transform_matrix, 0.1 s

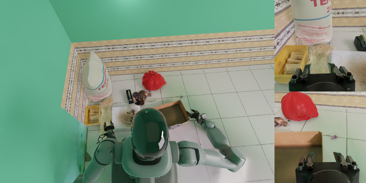R 465 -448 185, 70 29 -65, 35 -94 -3, 54. L 313 350 221, 78 33 -53, 34 -94 -9, 44. Camera -90 34 1624, 46 3 -89, 4 -100 -1
right matrix: 0.616 0.353 0.704 0.465 0.209 -0.935 0.286 -0.448 0.760 -0.029 -0.649 0.185; gripper: 0.054
left matrix: 0.528 0.338 0.779 0.313 0.114 -0.937 0.330 0.350 0.841 -0.085 -0.534 0.221; gripper: 0.044

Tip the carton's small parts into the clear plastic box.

done
